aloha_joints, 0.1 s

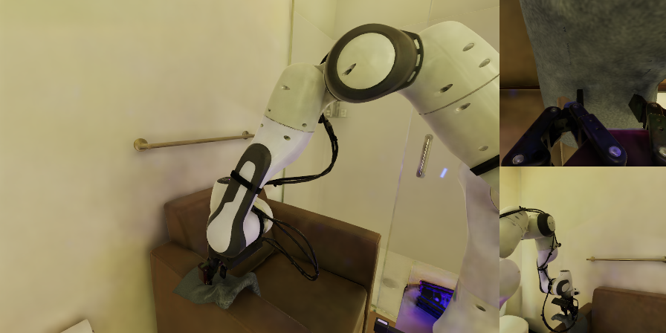R joints 24 41 -6 -119 16 170 3, 584 156 -55, 16 1 -99, -4 100 0, 57. Camera 125 533 440, 64 -74 -21, -75 -66 3
[0.423, 0.715, -0.103, -2.086, 0.279, 2.961, 0.055, 0.65]

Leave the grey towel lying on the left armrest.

[0.433, 0.701, -0.111, -2.100, 0.279, 2.956, 0.064, 0.65]
